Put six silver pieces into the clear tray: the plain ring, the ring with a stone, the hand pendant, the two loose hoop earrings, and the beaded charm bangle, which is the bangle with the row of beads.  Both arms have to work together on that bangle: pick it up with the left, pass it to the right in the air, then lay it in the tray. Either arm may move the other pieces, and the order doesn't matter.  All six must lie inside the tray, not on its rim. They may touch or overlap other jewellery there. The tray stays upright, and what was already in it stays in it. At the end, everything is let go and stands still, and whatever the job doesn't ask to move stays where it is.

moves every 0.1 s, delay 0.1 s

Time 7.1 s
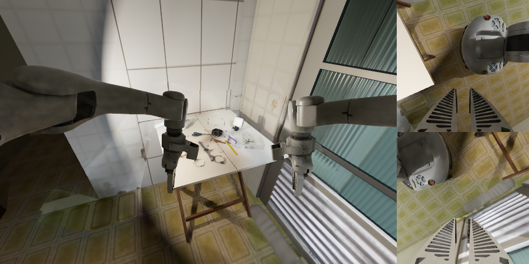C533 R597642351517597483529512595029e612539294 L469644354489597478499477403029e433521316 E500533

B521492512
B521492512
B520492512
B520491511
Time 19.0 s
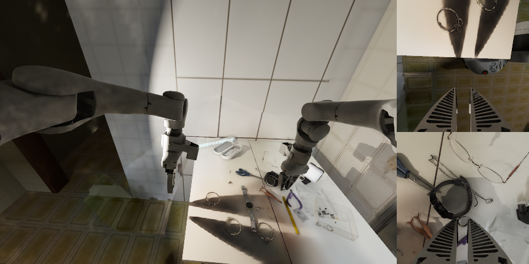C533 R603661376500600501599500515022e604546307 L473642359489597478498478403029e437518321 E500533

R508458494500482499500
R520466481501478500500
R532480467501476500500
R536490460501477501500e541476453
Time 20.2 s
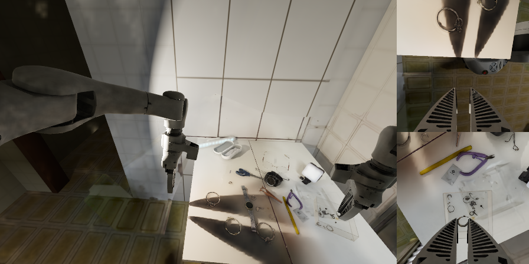C533 R637650335501600500552500586022e633533260 L473642359489597478498478403029e437519321 E500533

R503522500
R502519499
R504515495
R503507499499500499514
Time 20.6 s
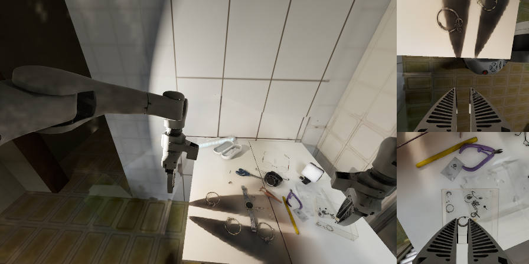C533 R638656334499600502549499587022e633535258 L473642359489597478498478403029e437519321 E500533

R503502500500501499511
R503500500500501499506e500503499
R503500500
R503501499
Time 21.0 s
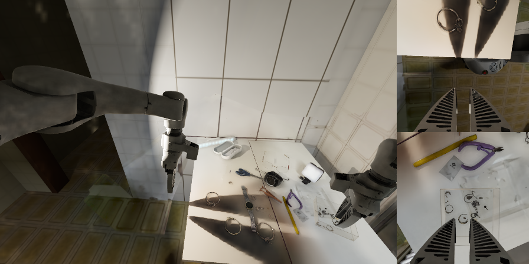C533 R638658334500600502550499587032e633535259 L473642359489597478498478403029e437519321 E500533

R503500499
R502500500
R502500500
hold
hold
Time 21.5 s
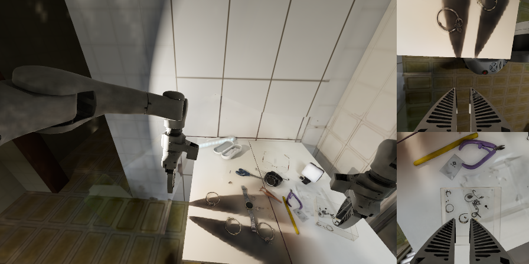C533 R638658334500600501549499587032e633535259 L473642359489597478498478403029e437519321 E500533

hold
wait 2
R499482501
R498465501
R474469516502494501494
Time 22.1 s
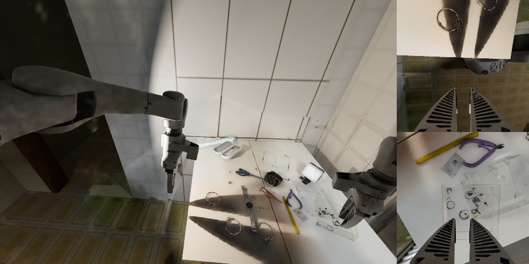C533 R639656333501600500549500587032e633536258 L473642359489597478498478403029e437519321 E500533

R455477533503488501494
R447492528500485501491
R446503521498485500494
R444506521498484500500
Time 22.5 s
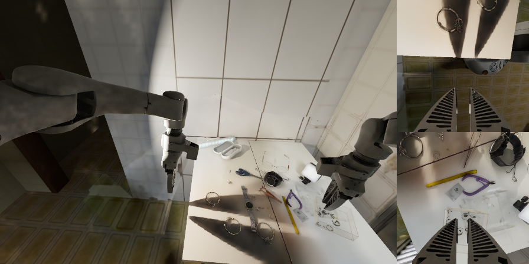C533 R623646345500600503536498593021e632529267 L473642359489597478498478403029e437519321 E500533

R444506521498484500500
R444505522499485500500
R445505522499485500500
R445504523499485500500
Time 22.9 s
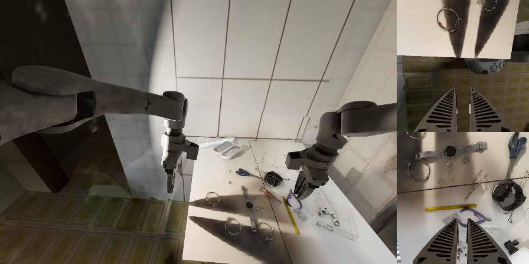C533 R601646355500600502516498599020e626524284 L473642359489597478498478403029e437519321 E500533

R445504524499485500500e474506539
R444504525499485500500e472509537
R447507521499485499500
R446505523499485499500
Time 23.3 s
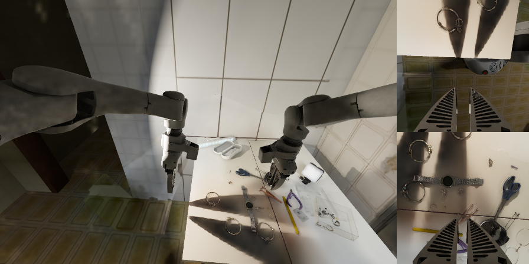C533 R579646367499600502495498600020e615525299 L473642359489597478498478403029e437519321 E500533

R445503525499485500500
R445503526499485500500
R445504525500484500500
R449509522500485500500e459521522
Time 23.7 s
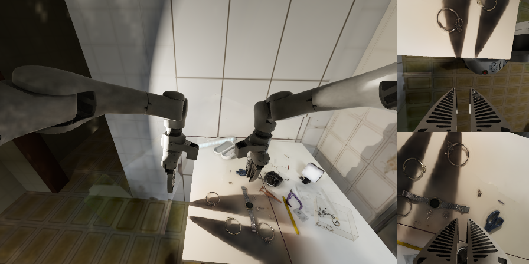C533 R557646378499600502475498597020e600529312 L473642359489597478498478403029e437519321 E500533

R454514519499486500500e459526518
R471527509499492500500
R484534503499497500500
R493522500
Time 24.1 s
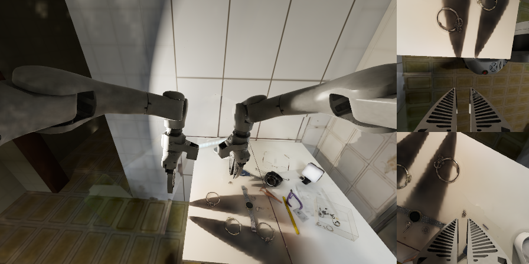C533 R543651385499600501461498592020e587536318 L473642359489597478498478403029e437519321 E500533

R495508500
R497501501
R498501501
hold
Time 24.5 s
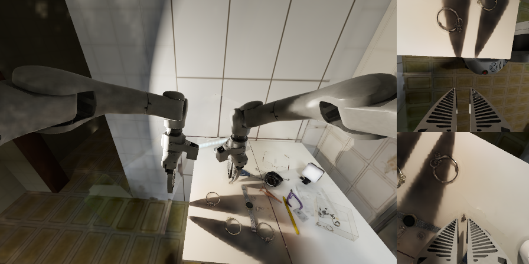C533 R542656385499600501461499592020e584540318 L473642359489597478498478403029e437519321 E500533

hold
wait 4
R501507501
R501513501
R501514499
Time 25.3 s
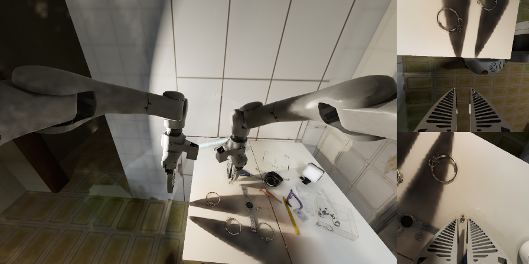C533 R542657386499600501461499592020e584541318 L473642359489597478498478403029e437519321 E500533

R501512499
R501508499
R500505499
R500502500
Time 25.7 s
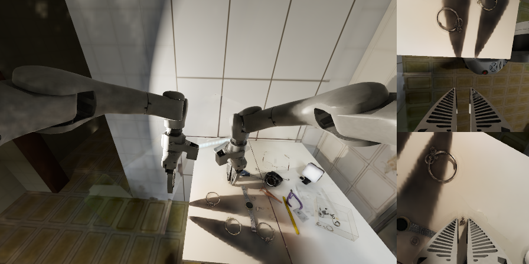C533 R542662386499600501461499592020e583544318 L473642359489597478498478403029e437519321 E500533

hold
R501501499500500500495
R501501499500500500495
R501500499500500500495
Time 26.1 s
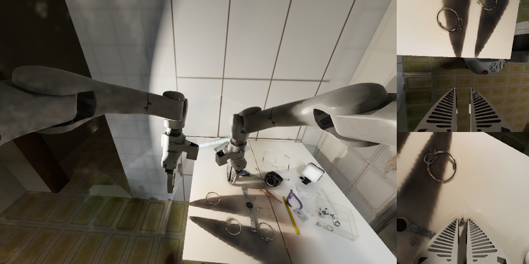C533 R542662386499600501461499592017e583544318 L473642359489597478498478403029e437519321 E500533

R501500500500500499495
R501500500500500499495
R501500500500500500495
R502500500500500500495
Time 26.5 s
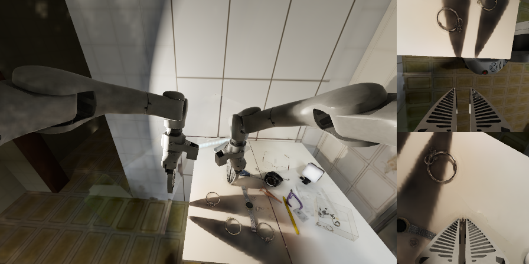C533 R542662386499600501461499592010e583544318 L473642359489597478498478403029e437519321 E500533

R501500500500500500495
R500500500500500500509
hold
hold
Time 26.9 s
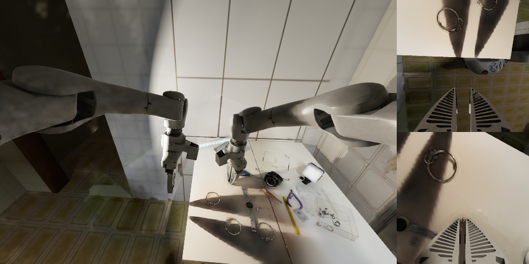C533 R542662386499600501461499592010e583544318 L473642359489597478498478403029e437519321 E500533

hold
R500492499
R500484500
R506468498500502500500
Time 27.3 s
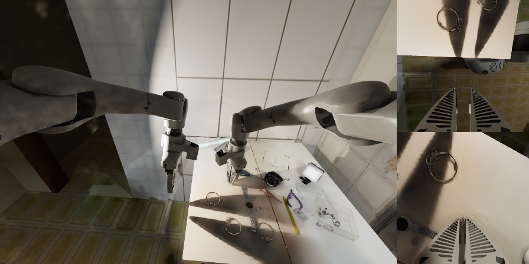C533 R542660386499600501460498592010e584542318 L473642359489597478498478403029e437519321 E500533

R510456495500504500500
R531467488500505500500
R549483480500505500500
R557493476500505501500
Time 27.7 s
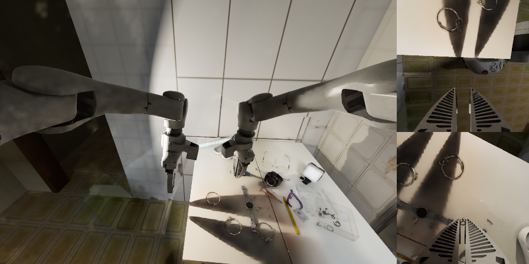C533 R550648381500600501464499593010e594533315 L473642359489597478498478403029e437519321 E500533

R557495478501504501500
R557497478500504501500
R555497478500504501500
R555497477501504501500
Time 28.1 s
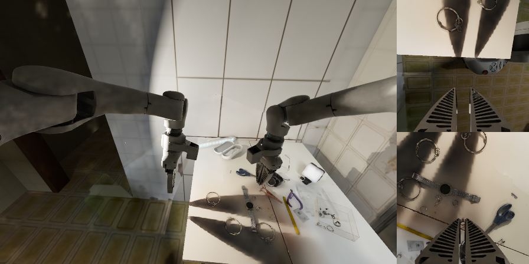C533 R574648371500600500469500595010e611528303 L473642359489597478498478403029e437519321 E500533

R555497477501504501500
R554497478501504501500e530507459
R554497477500504501500e527510458
R554499474500505501500
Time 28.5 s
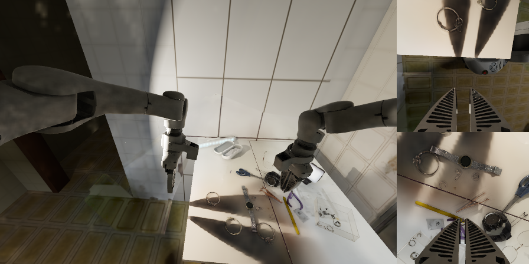C533 R597647361500600501473499596010e624528288 L473642359489597478498478403029e437519321 E500533

R556499475500504501500
R554498476500504501500
R557498477500504501500
R557498477501504501500
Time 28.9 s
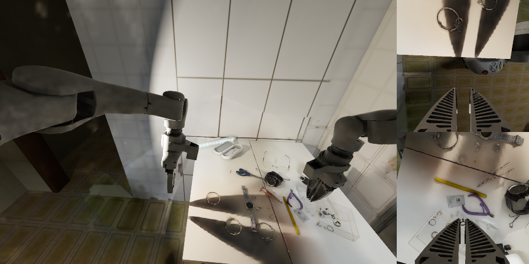C533 R617647352500600501477499597010e631531274 L473642359489597478498478403029e437519321 E500533

R557499476501505500500
R545505480500504500500e503502482
R534512484500503501500e501498493
R518513500
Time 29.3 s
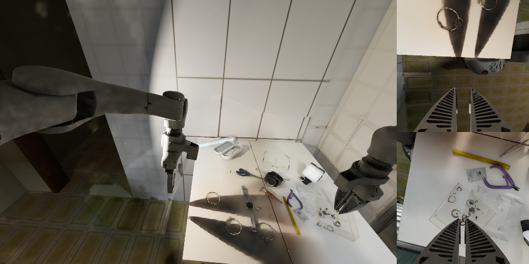C533 R640650340500600500482500598010e633535263 L473642359489597478498478403029e437519321 E500533

R505522502
R500522498
R500515497
R500506501500500500514
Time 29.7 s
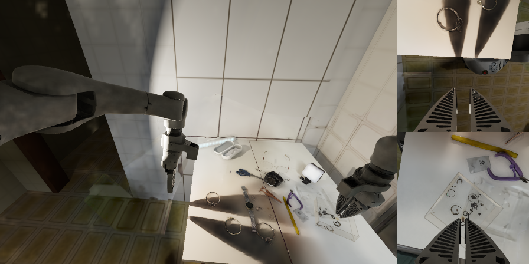C533 R643657340500600501483499599010e633535265 L473642359489597478498478403029e437519321 E500533

R499501502500501500511
R499499503501501501506
R499499503
R499499503
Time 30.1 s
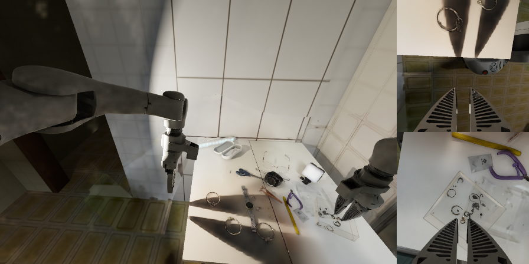C533 R643658340500600501483499599020e633535265 L473642359489597478498478403029e437519321 E500533

R499498503
hold
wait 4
R499483501
R498466501
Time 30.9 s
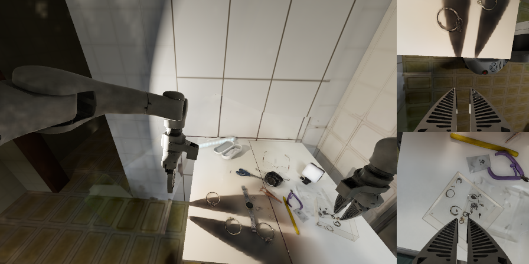C533 R643657340499600501484498599020e633535265 L473642359489597478498478403029e437519321 E500533

R478471508500502499507
R458483513500504499507
R447493514500504500500
R445498515500504500500
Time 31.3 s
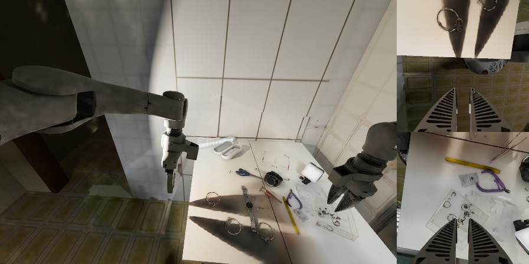C533 R634648343499600501487498599026e633533263 L473642359489597478498478403029e437519321 E500533

R445501515499504499500e493481532
R445503513499503499500e490482536
R446502515499503498500
R446503513499504498500
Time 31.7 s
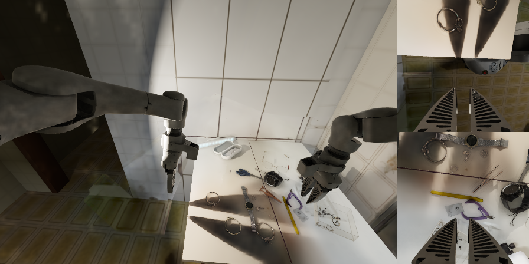C533 R608646352498600502495498600026e630527276 L473642359489597478498478403029e437519321 E500533

R446505511499504499500
R446506510499503499500
R447506510499503498500
R446506511498504498500e472511538
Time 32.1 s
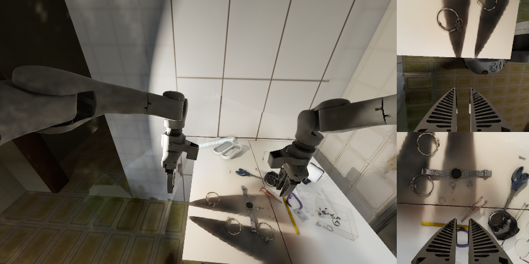C533 R587646358498600503501497600026e623524290 L473642359489597478498478403029e437519321 E500533

R453511509498504499500e472517533
R461520504498504499500
R477528502
R489535500
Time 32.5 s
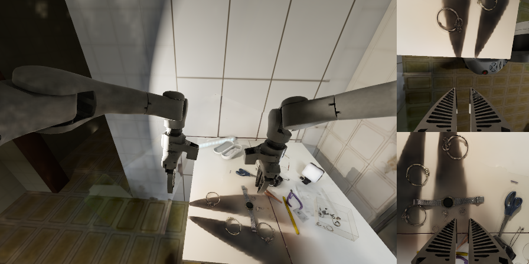C533 R566649364499600502507498600026e612530304 L473642359489597478498478403029e437519321 E500533

R497524497
R498509497
R499502500
hold
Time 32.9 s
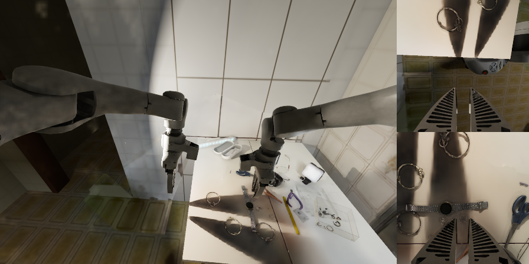C533 R564656364500600501507499600026e609534306 L473642359489597478498478403029e437519321 E500533

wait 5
R501507500
R501514499
R501515498
R501512499
R501507500
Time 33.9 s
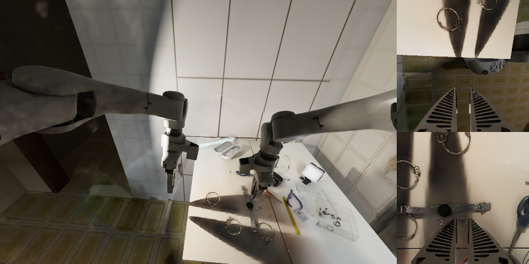C533 R564661364500600501507499600026e608536306 L473642359489597478498478403029e437519321 E500533

R501504501
R501502501
hold
R500500501500500500495
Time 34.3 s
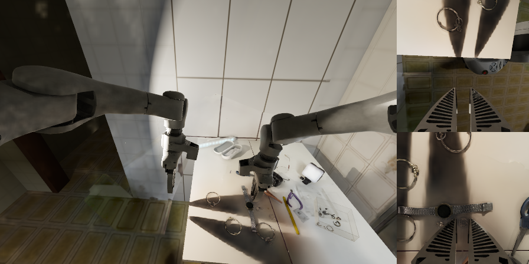C533 R564662363499600501507499600026e608537306 L473642359489597478498478403029e437519321 E500533

R500500501500500500495
R501500501500500500495
R501500500500499499495
R501500500500500499495
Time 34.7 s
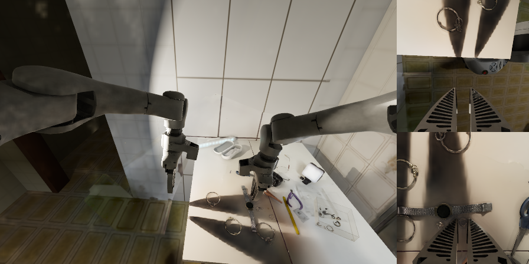C533 R564662364499600501507499600019e608537306 L473642359489597478498478403029e437519321 E500533

R501500499500500500495
R501500499500500500495
R500500500500500500495
R500500500500500500495
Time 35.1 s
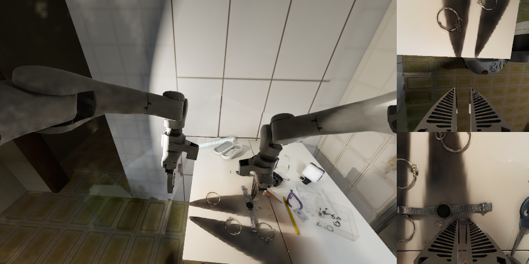C533 R564662364500600501507499600015e608537306 L473642359489597478498478403029e437519321 E500533

R500500500500500500509
hold
hold
hold
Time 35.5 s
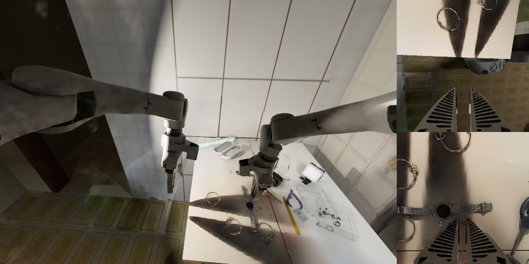C533 R564662364500600501507499600015e608537306 L473642359489597478498478403029e437519321 E500533

R500491500
R500483500
R506467498500502500500
R512456496500504500500
R533468488500505500500
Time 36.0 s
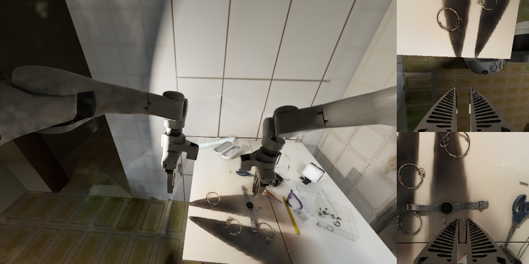C533 R565653363500600501508499600015e611533304 L473642359489597478498478403029e437519321 E500533

R551485481500504500500
R558494478500504500500
R556496479500504501500e532506454
R556497479500504501500e529510451
